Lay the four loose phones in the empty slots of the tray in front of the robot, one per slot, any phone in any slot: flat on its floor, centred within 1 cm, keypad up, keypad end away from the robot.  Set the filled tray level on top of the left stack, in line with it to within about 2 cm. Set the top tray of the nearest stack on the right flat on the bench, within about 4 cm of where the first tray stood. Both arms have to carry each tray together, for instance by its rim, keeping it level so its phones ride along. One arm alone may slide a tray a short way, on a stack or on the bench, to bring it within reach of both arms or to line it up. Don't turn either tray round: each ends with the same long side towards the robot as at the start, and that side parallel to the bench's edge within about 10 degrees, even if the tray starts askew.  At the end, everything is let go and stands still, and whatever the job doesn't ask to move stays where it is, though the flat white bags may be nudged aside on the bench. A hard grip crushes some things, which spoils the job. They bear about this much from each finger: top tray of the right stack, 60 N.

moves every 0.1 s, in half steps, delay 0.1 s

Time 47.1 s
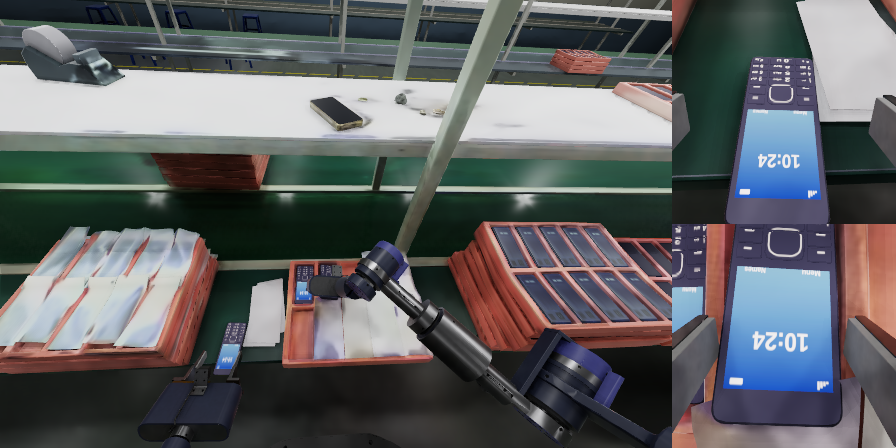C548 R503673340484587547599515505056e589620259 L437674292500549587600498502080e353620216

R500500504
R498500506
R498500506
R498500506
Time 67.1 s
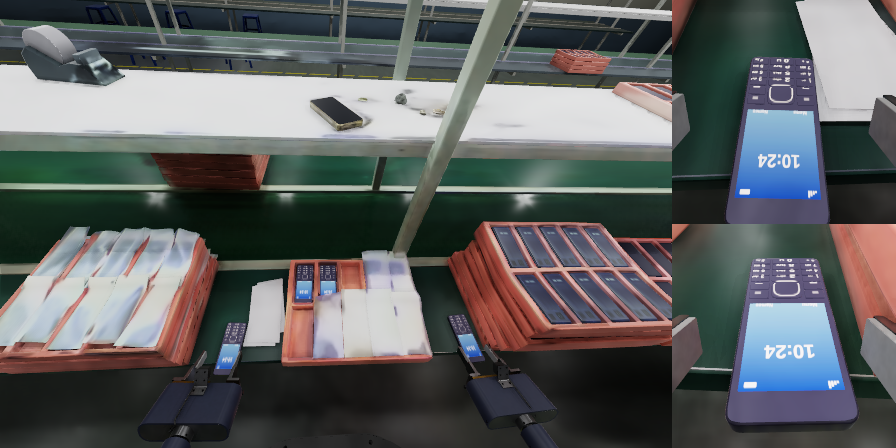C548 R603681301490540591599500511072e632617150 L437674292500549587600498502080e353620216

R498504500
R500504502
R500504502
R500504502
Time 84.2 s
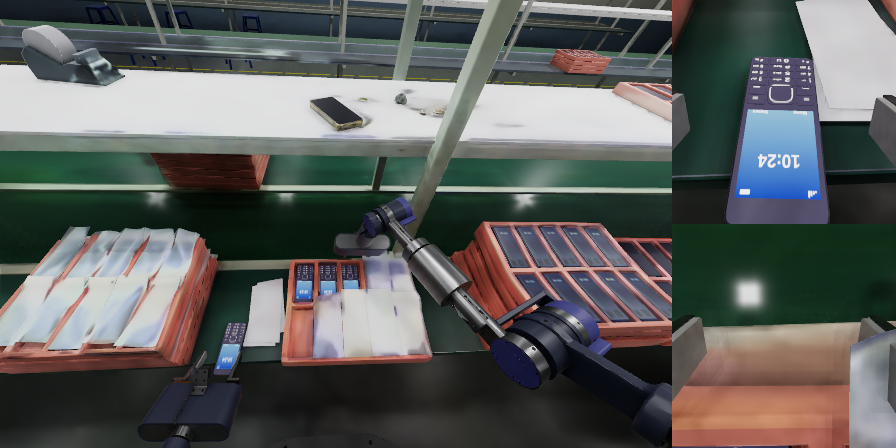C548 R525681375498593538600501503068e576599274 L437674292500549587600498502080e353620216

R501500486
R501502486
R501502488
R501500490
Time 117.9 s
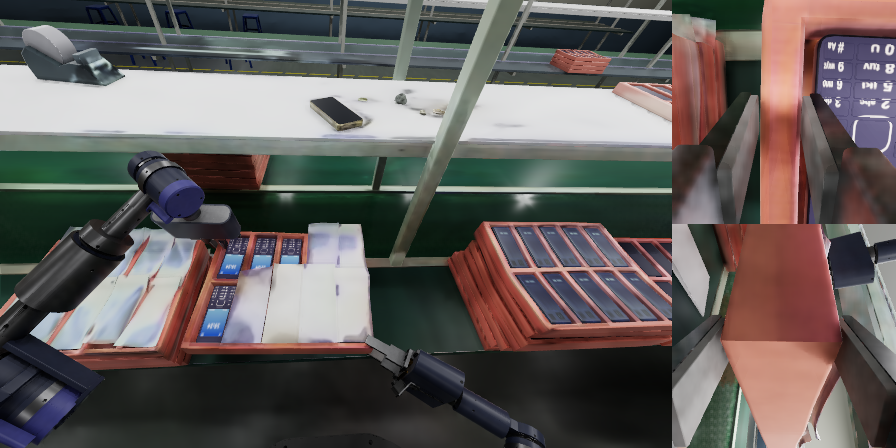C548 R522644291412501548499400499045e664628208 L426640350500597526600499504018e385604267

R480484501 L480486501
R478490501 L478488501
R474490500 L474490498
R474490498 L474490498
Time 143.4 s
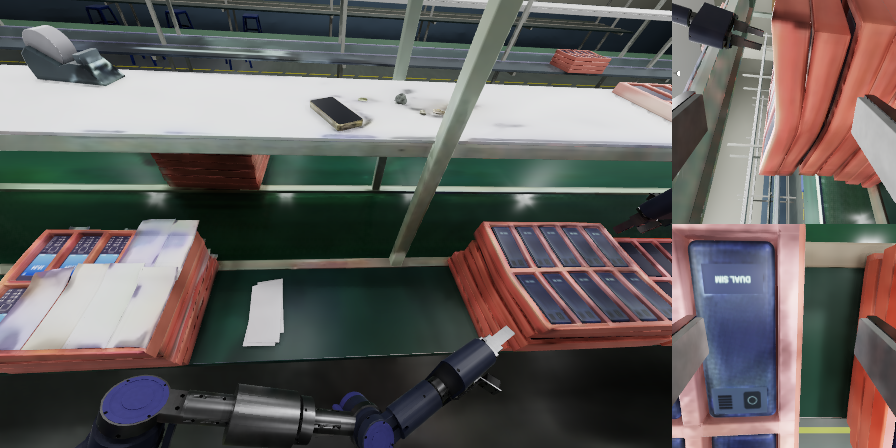C548 R708621362498598522600500507066e669584280 L591630292587504550502599490064e438607256

hold
hold
R504510498496500500492
R506520498494500500492
R506522498494500500484
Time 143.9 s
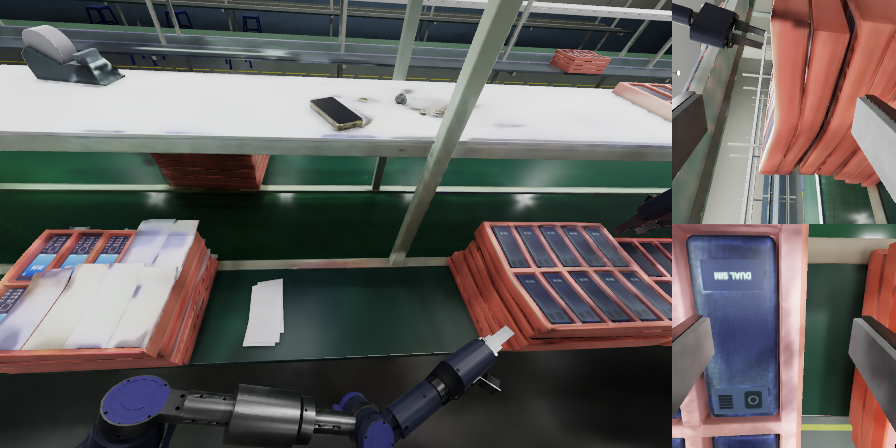C548 R708622361498598520600501507061e669584280 L591630292587504550502599490064e438607256

R504520498494500500484
R504516498494500500484
R504516498494500500484
R504514498496500500489
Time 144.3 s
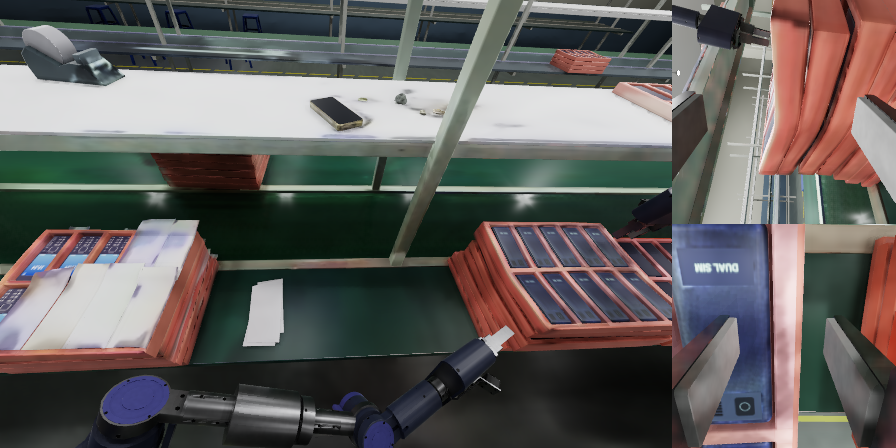C548 R709626361498599516600501507038e669582281 L591630292587504550502599490064e438607256

R504512498496500500494
R504512498
R502510500496500500500
R502508500
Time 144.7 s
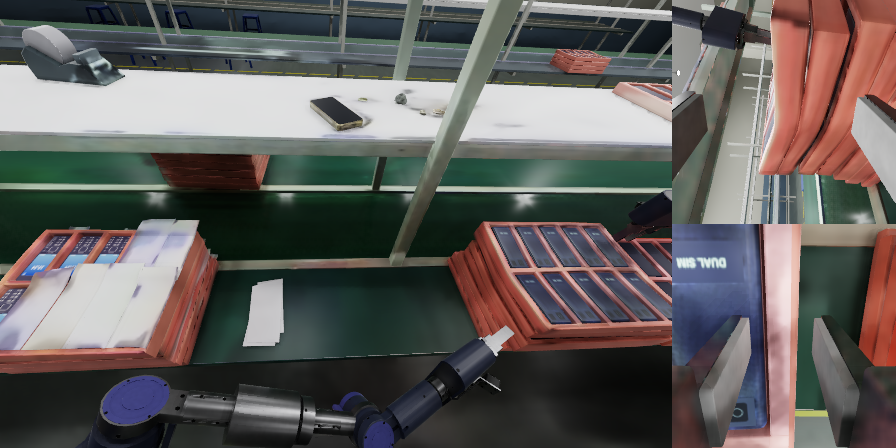C548 R710629361498599513600501507027e669581282 L591630292587504550502599490064e438607256

R502504500
R500506500
R498508500
R498506500
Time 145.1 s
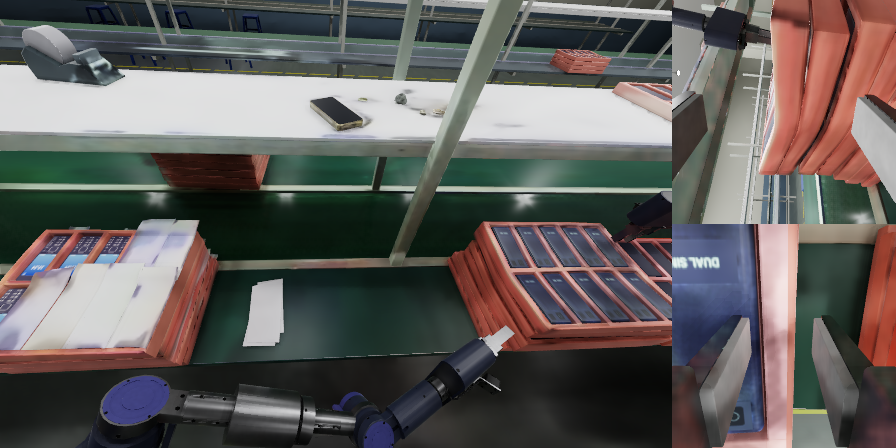C548 R710630361498599512600501507027e669580282 L591630292587504550502599490064e438607256

R500506500
R500506500
R498506500
R498504500
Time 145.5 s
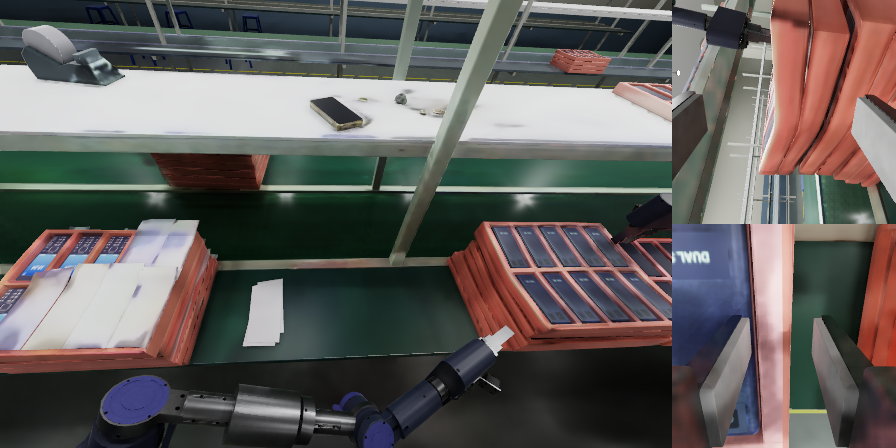C548 R711631360499599512600501507027e669581282 L591630292587504550502599490064e438607256

R498504500
R500504500
R500506500
R498506502
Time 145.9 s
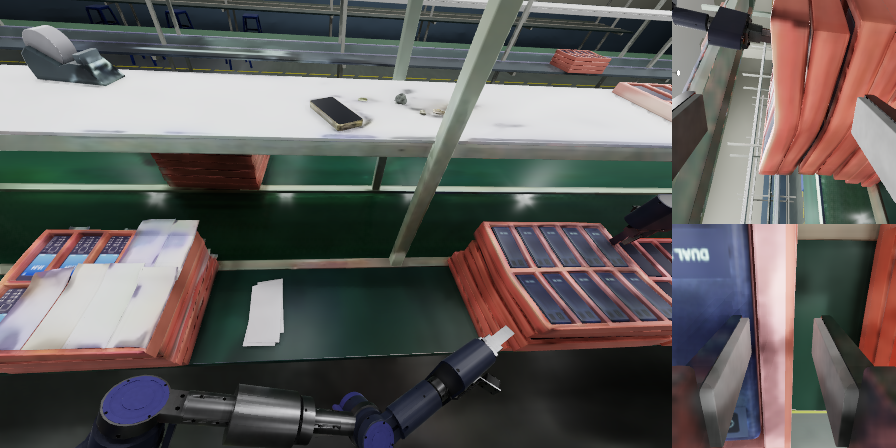C548 R711632360499599511600501507027e669581282 L591630292587504550502599490064e438607256

R498504502
R498504500
R498506500
R500506500
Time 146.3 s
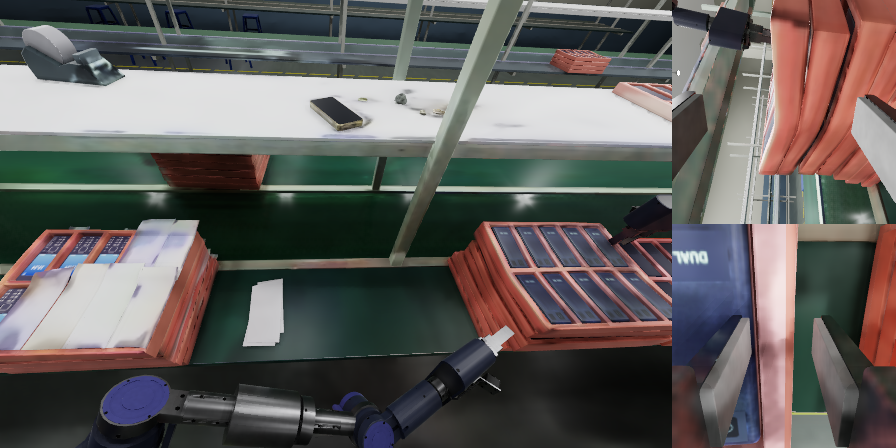C548 R711633361499599512600501507027e669582281 L591630292587504550502599490064e438607256

hold
R498502500500500500492
R498502500500500500492
R500502502500500498486
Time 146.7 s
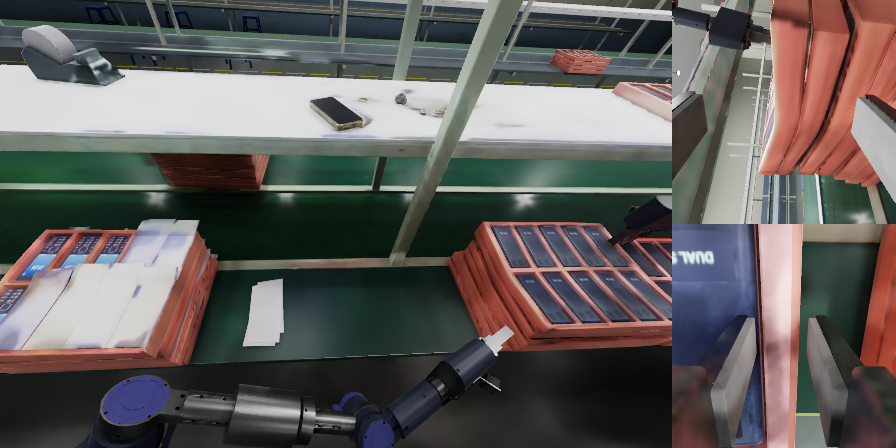C548 R710633361498599512600501507022e669582281 L591630292587504550502599490064e438607256

R498508498498500498487
R500502498498500500488
R500502500500500500492
R500500500500500500492
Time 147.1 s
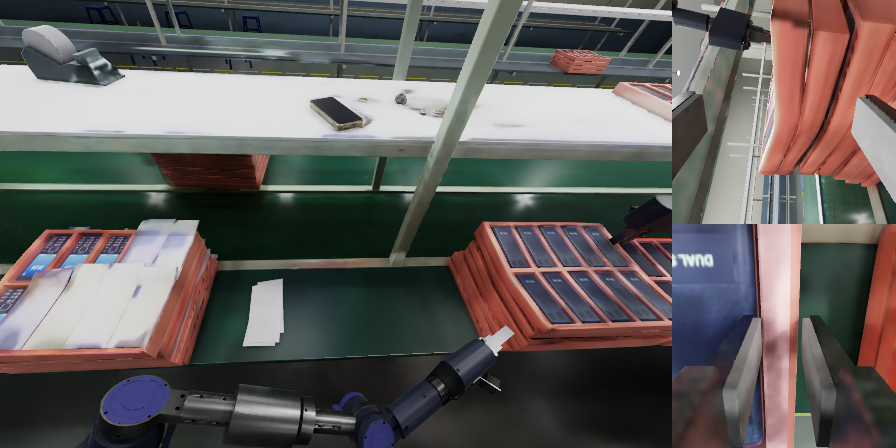C548 R710633361499599512600501507018e669582281 L591630292587504550502599490064e438607256

R500502500500500500492
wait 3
R496494500
R492486500
R482492499
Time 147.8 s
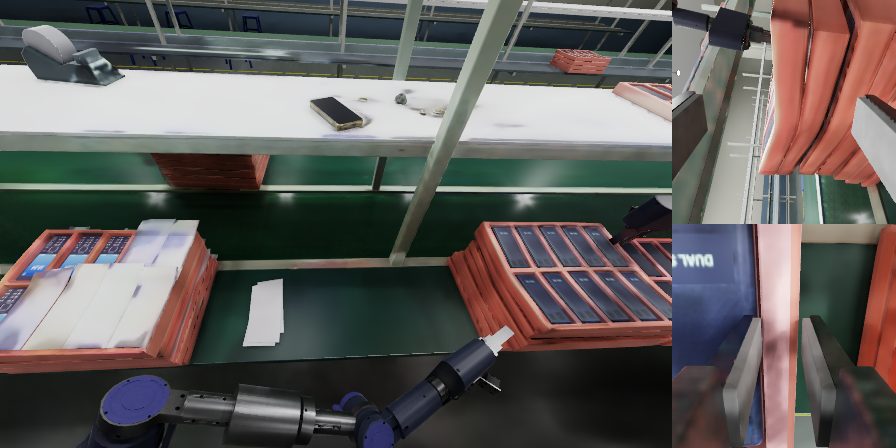C548 R710633361499599512600500507018e668583281 L591630292587504550502599490064e438607256

R472500496
R470502498
R470502498
R470500498
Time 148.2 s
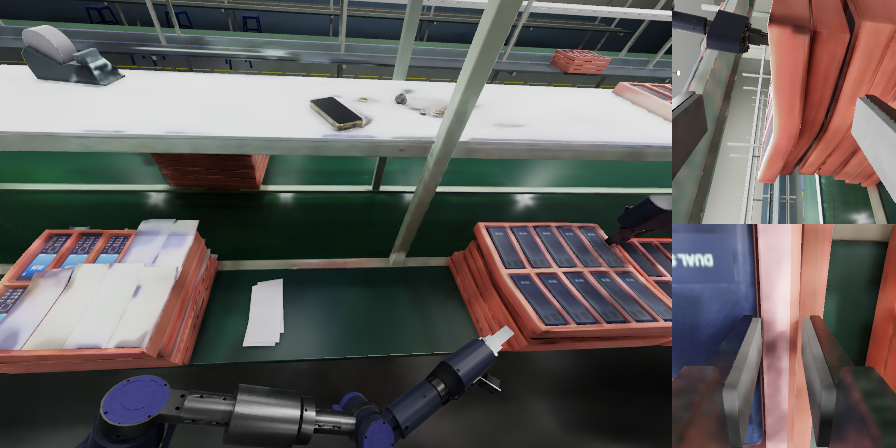C548 R706632360500599511600500508018e666585281 L591630292587504550502599490064e438607256

R472500498
R474502498
R484500499
R486500499
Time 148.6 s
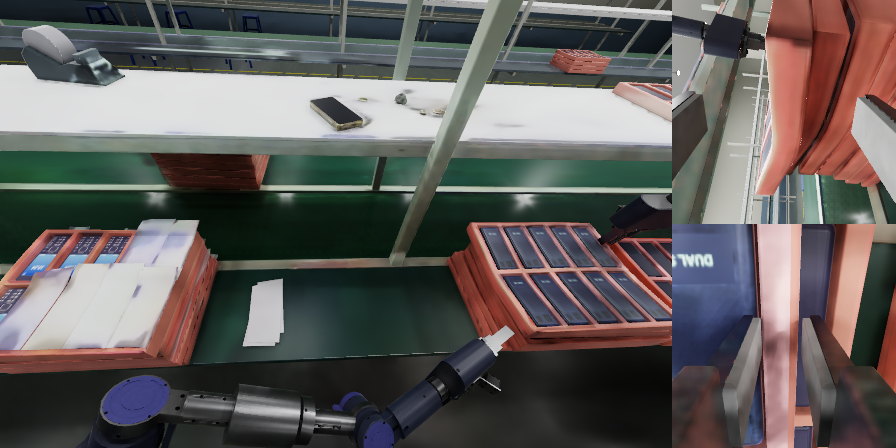C548 R700632360499599512600500508018e664588281 L591630292587504550502599490064e438607256

R482500499
R480502499
R482502499
R484500499
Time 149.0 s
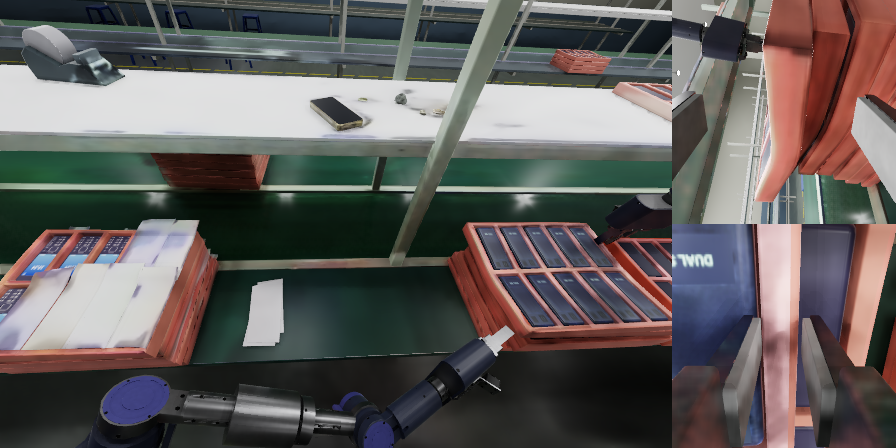C548 R697632360500599512600500508018e662590281 L591630292587504550502599490064e438607256

R486500499
R488500499
R488500499
R488502499
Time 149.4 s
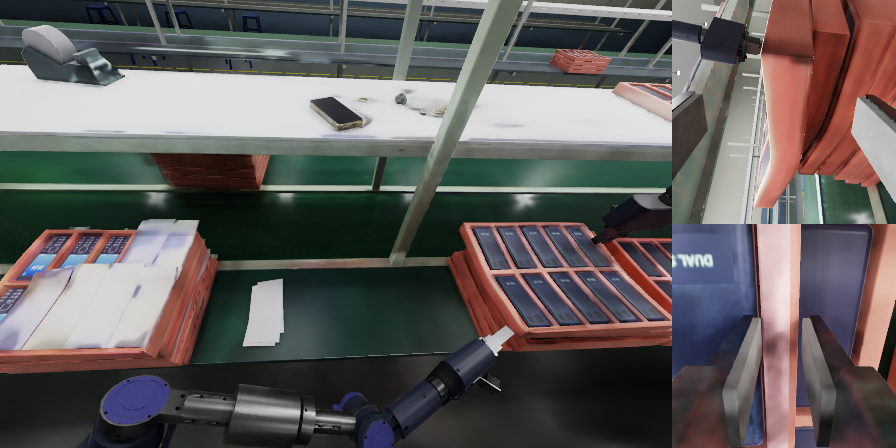C548 R695632360499599512600500508018e661591281 L591630292587504550502599490064e438607256

R488502499
R490500499
R492500500
R492500500
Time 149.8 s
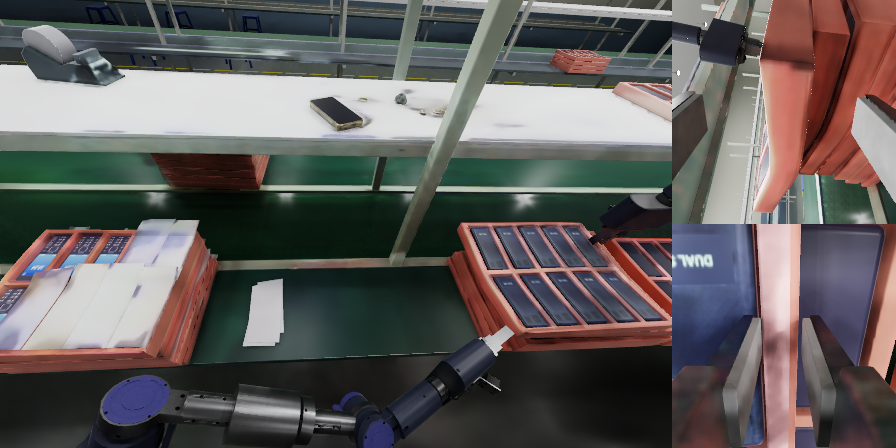C548 R693632360499599512600500508018e660592281 L591630292587504550502599490064e438607256

R492500500
R492502500
R492502500
R492500500
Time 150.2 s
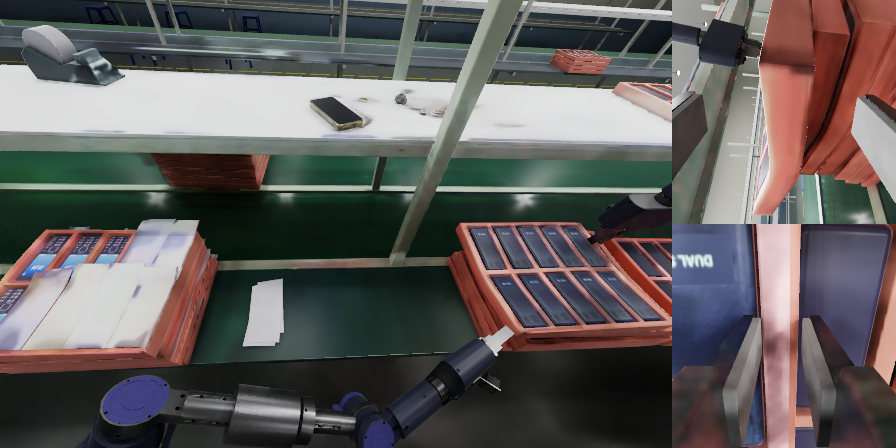C548 R692632360499599512600500508018e659592281 L591630292587504550502599490064e438607256

R494500500
R494500500
R492500500
R492500500
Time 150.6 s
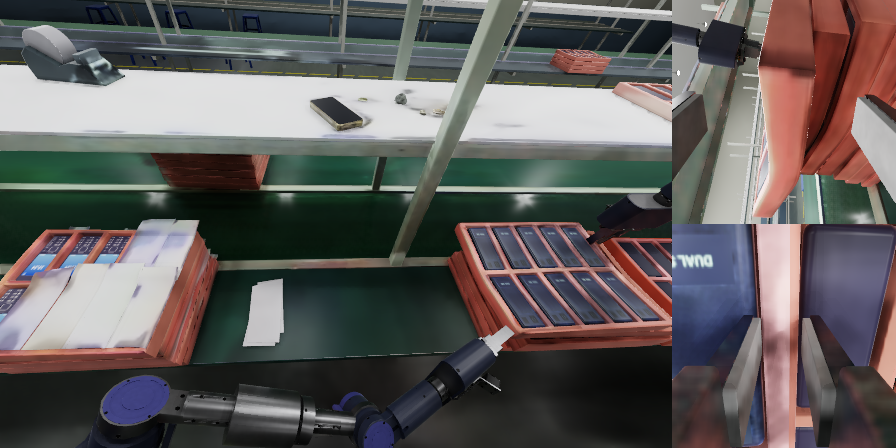C548 R691632360499599512600500508018e659593281 L591630292587504550502599490064e438607256

R492502500
R494502500
R494500500
hold
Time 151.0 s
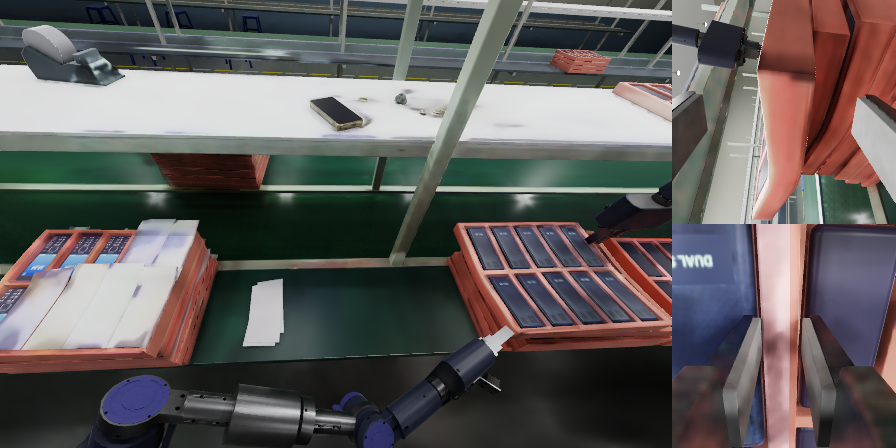C548 R690632360499599512600500508018e658593280 L591630292587504550502599490064e438607256

hold
hold
hold
L510500505500500500492
L518502507500500500492
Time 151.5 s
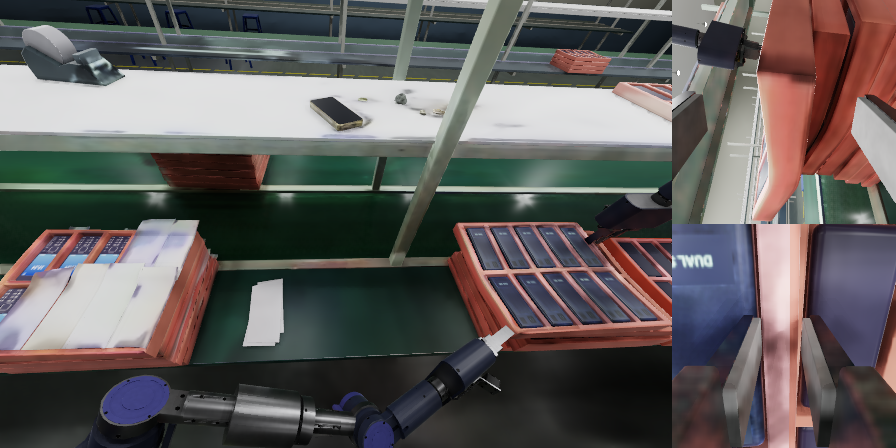C548 R690631360499599512600500508018e658593280 L591630292587504550502599490062e438607256

L520502505
L516502505
L514502505
L514502505
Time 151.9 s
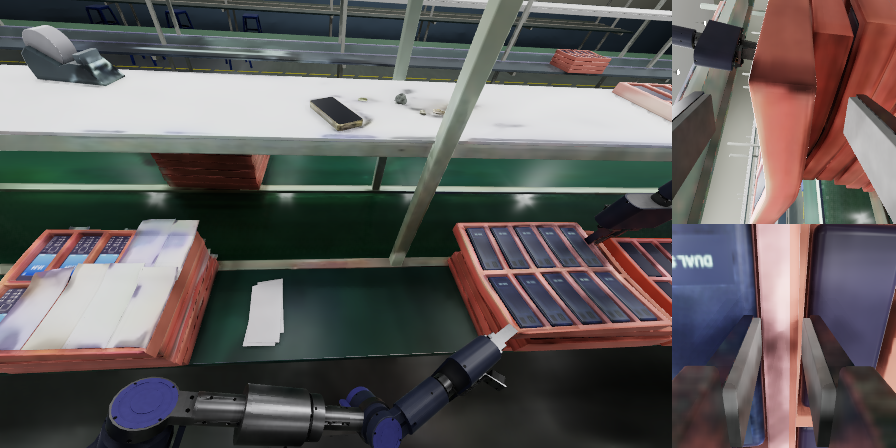C548 R690631360499599512600500508018e658593280 L595631294586504550502599490057e442605255

L514500503
L512500503
L510502503
L510502503
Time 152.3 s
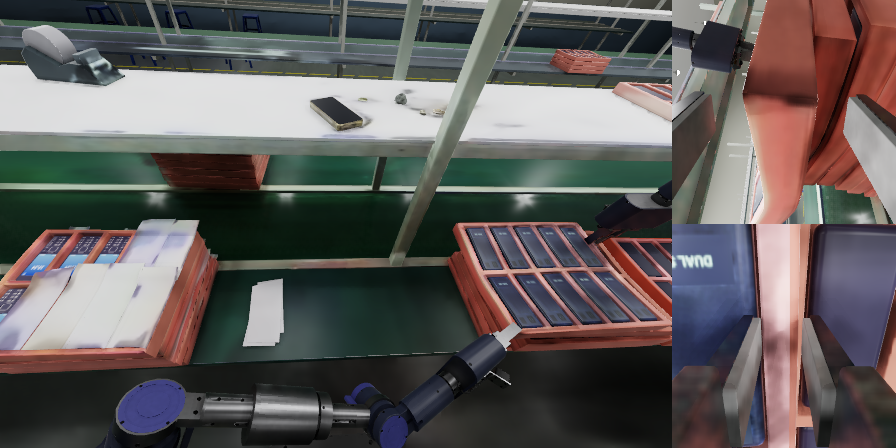C548 R690631360499599512600500508018e658593280 L597631295586504550502599490057e445604255

L508500502e512488507
L506500502500500500495e510486509
L506500502502500500495
L506500502
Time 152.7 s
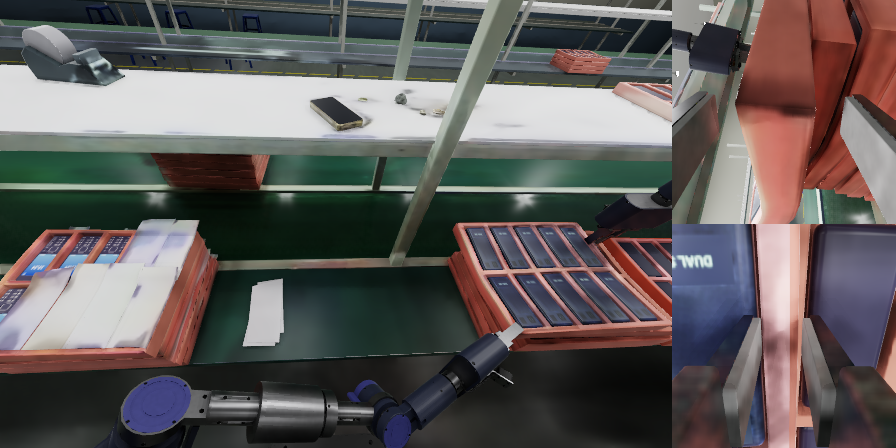C548 R690631360499599512600500508018e658593280 L599631295587504550502599490053e447602255

L506500502
L504500502
L504500502
L504500502
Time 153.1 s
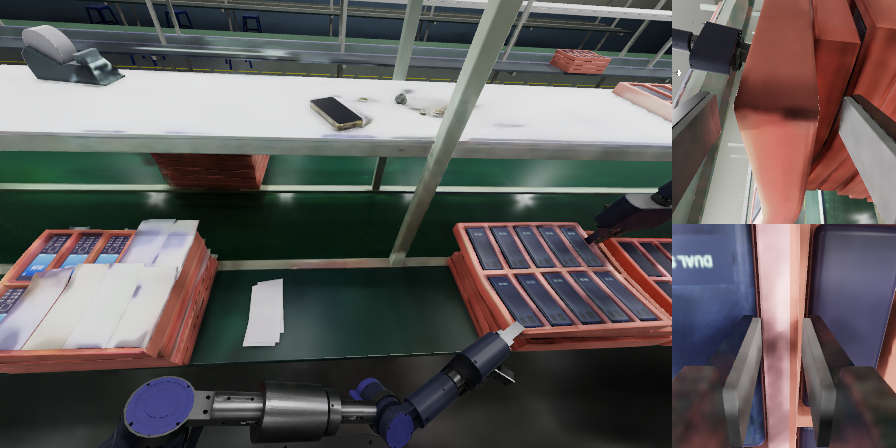C548 R690631360499599512600500507018e658593280 L600631296586503550502600490053e449601255

L504500502
L504500502
L504500502
L504500502
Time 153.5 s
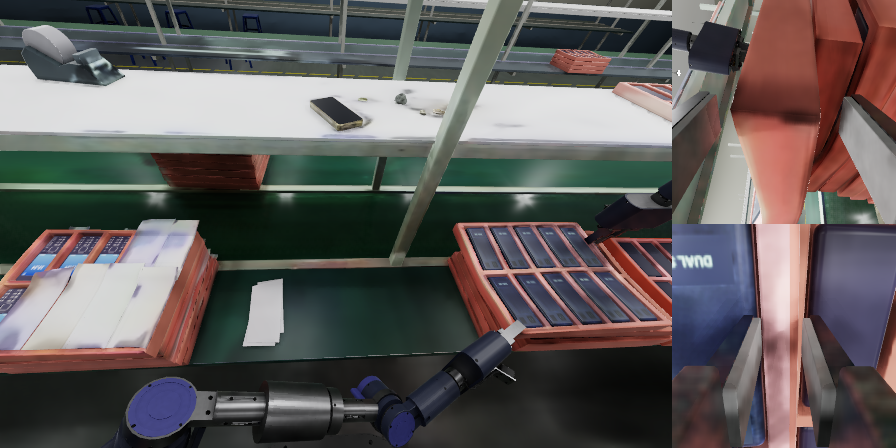C548 R690631360499599512600500507018e658593280 L601631296586503550502600490053e450601254

L506500500
L506500502
L504500502e506488506
Le506488508
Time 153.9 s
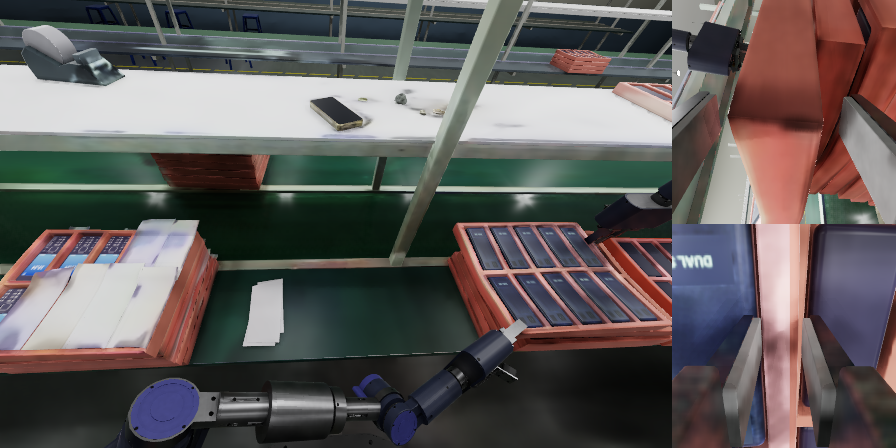C548 R690631360499599512600500507018e658593280 L602632297586503550502600490053e451600254

L502498502500500500492
L500500500500500500492
L500500500500500500484
L500500500500500500484
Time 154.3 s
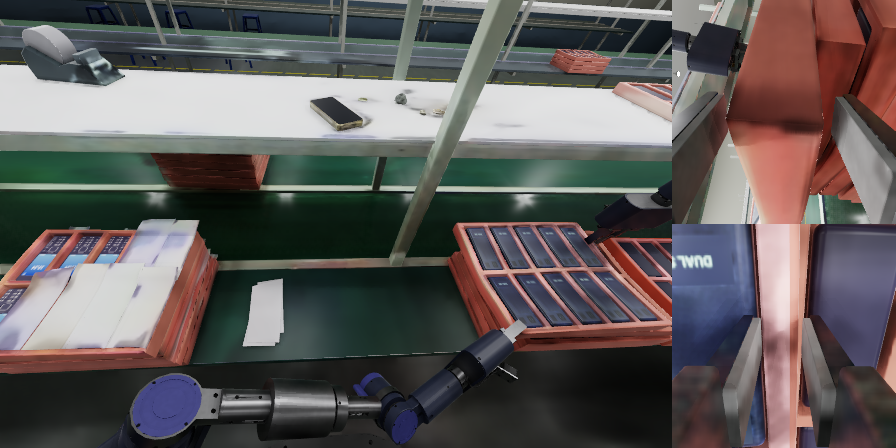C548 R690631360499599512600500507018e658593280 L602631297586503550502600491041e452599255

L500500500500500500484
L500500500500500500484
L500500500500500500492
L500500500500500500492
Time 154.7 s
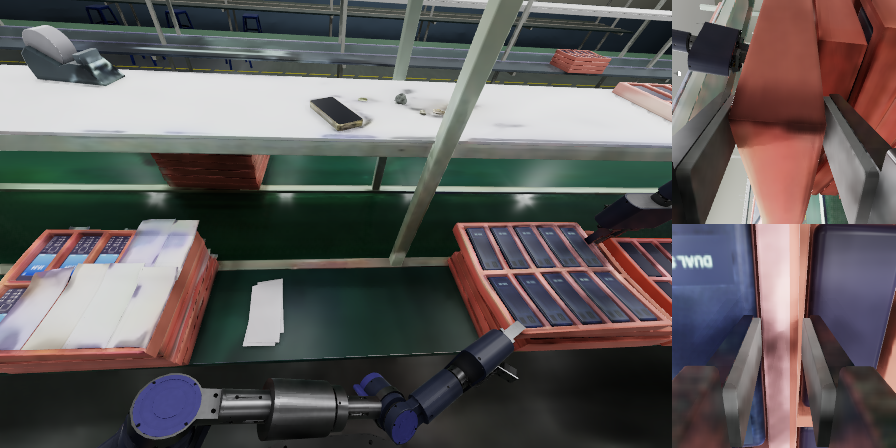C548 R690631360499599512600500507018e658593280 L602631297586503550502600491035e452599255

L500500500500500500492
hold
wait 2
R496490500 L498490500
R494478500 L494478500
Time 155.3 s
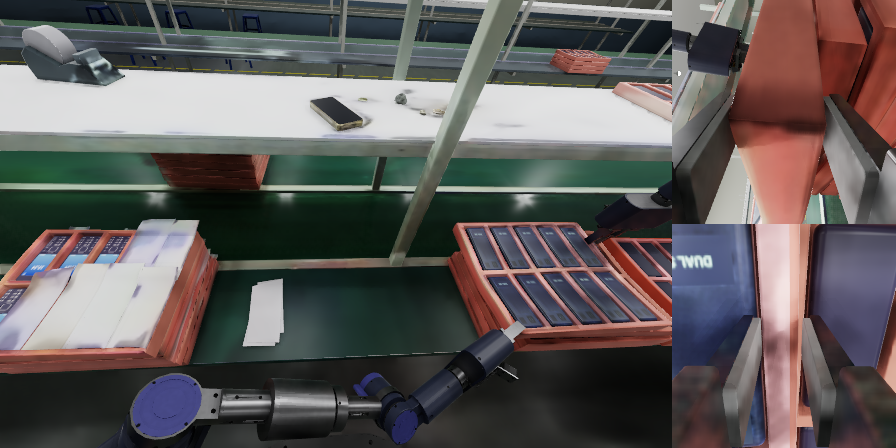C548 R689631359499599512600500507018e658593281 L602631297586503550502600491035e451599255

R494474498 L492472500
R496482500 L494482502
R498494500 L498494504
hold
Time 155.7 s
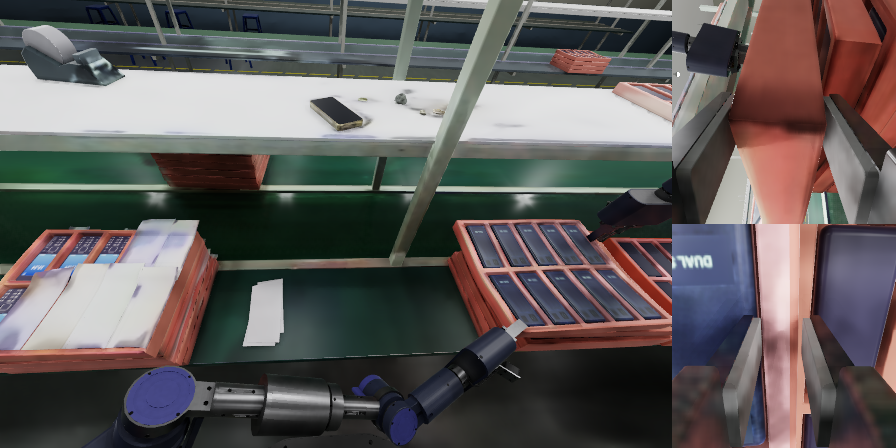C548 R688628359499599512600500507018e658592282 L601628297587504550501600490035e449599257

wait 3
R490498497 L488496499
R478498497 L476496499
R472500496 L472498498
R472500496 L472500498
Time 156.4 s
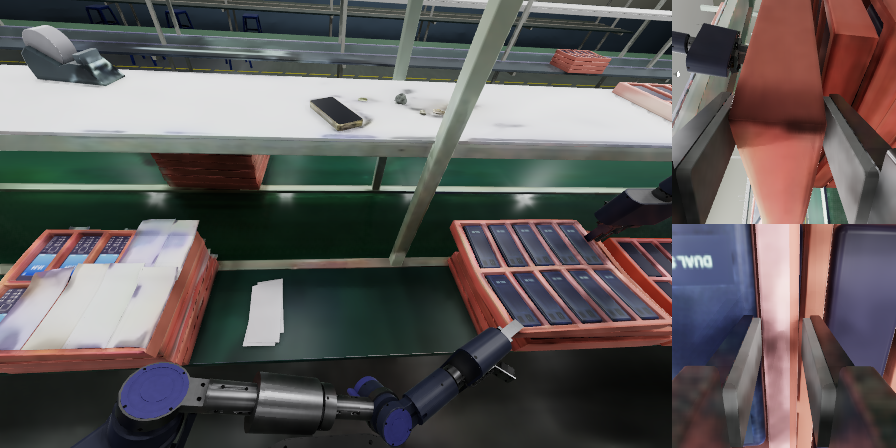C548 R685628359499599511600500507018e656593281 L598628296587504550501600490035e445600259

R472500496 L472500500
R472500496 L472498500
R472498496 L470498500
R484500497 L480500501
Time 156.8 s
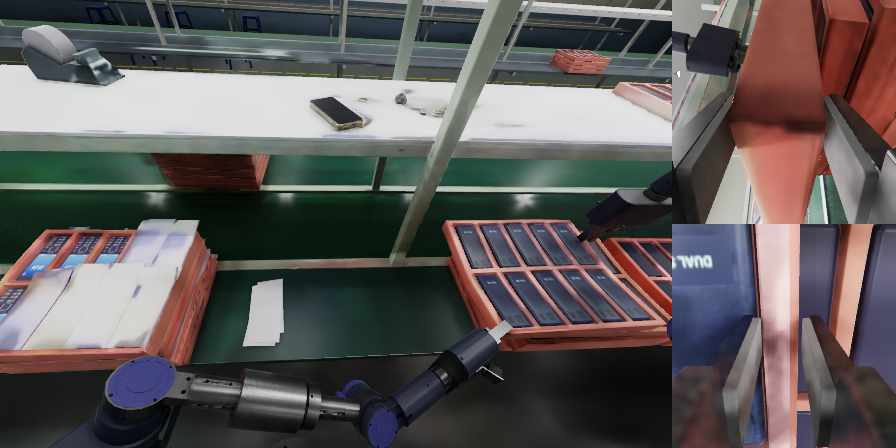C548 R679628358499599511600500507018e653595281 L592628296587504550501600491035e439601261

R484500497 L482500503
R476498497 L476498499500502498490
R474500496 L472498498
R472500496 L470500500
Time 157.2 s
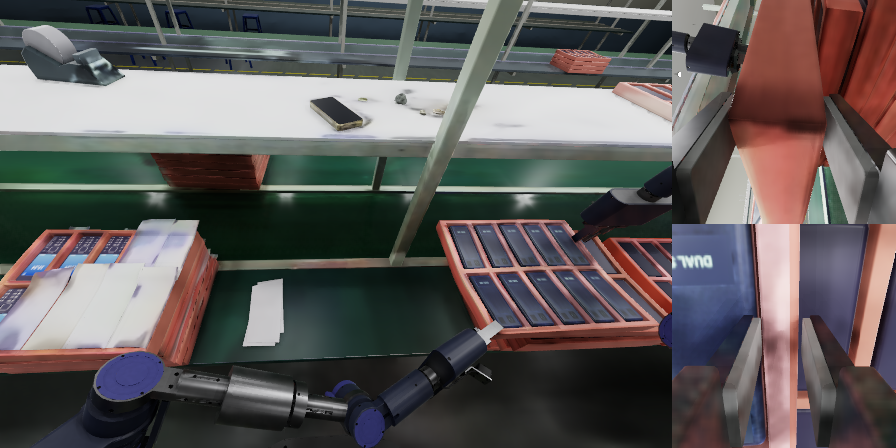C548 R675627357499599511600500507018e651597281 L587628295587504549501600491034e434602263

R472500496500500498490 L472498500
R474498496 L472498500
R472498496 L472498498
R482500497 L482500501
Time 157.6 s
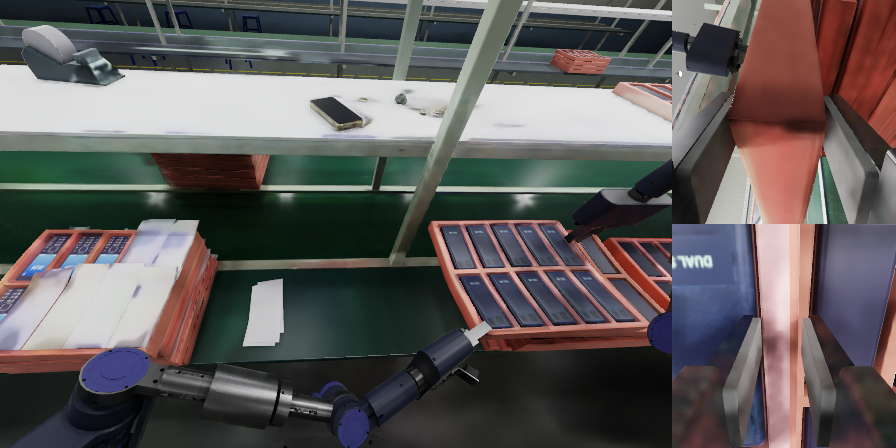C548 R669627357500599512600499506018e648599281 L581628295587503549502599490034e428604264

R484500497 L482500501
R478500497 L476498499
R472500496 L472498498
R472498496 L472498500
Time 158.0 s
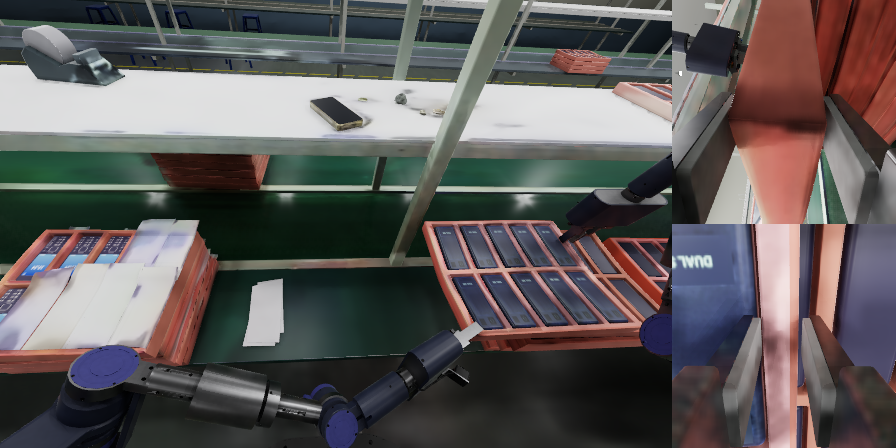C548 R664627356500599512600500506018e645600281 L576628294587503549502599490034e423604265

R472498496 L470498500
R474500496 L472498498
R472500496 L472498498
R482500497 L482498501
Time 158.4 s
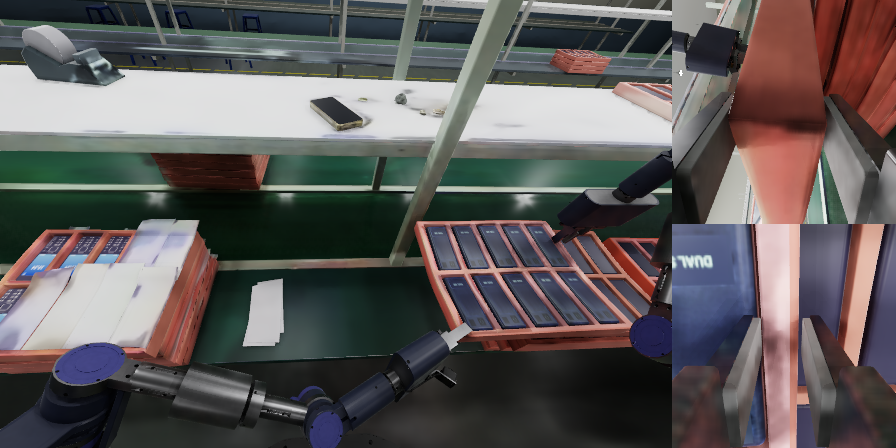C548 R659627355500599512600500506018e642601281 L571627294587503549502600490034e418605266

R484500499 L482500501
R476498497 L476498499
R472498496 L472498498
R474500496500500498490 L470500500500500498490
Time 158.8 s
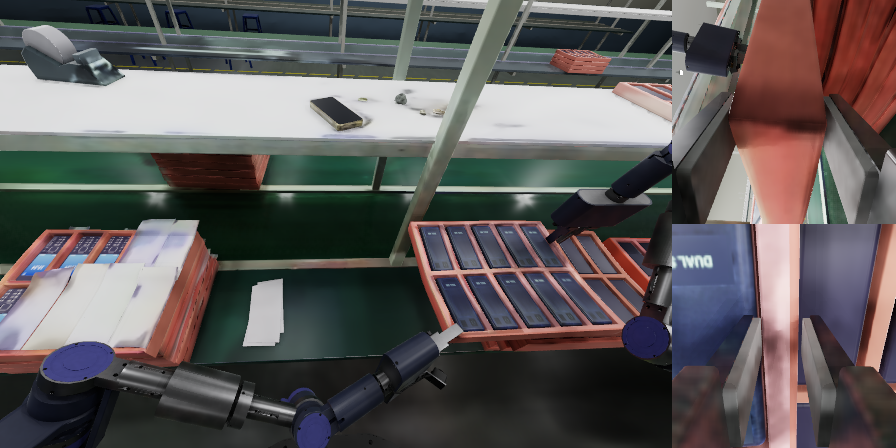C548 R654627355500599511600499506018e639603281 L566627293587503549502599490034e413605266

R472500496 L472498500
R472498496 L472498500e473494508
R474498496 L472498500
R484500499 L482498501
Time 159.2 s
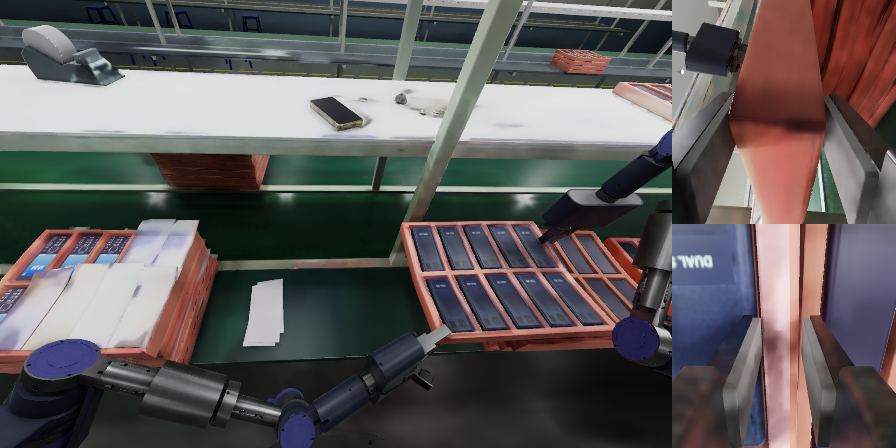C548 R649626354501599512600499506018e636604281 L560628293587503549502599490034e408605267

R484500499 L482498501
R476498497 L474498498
R472498496 L472498498
R472500496 L472498500
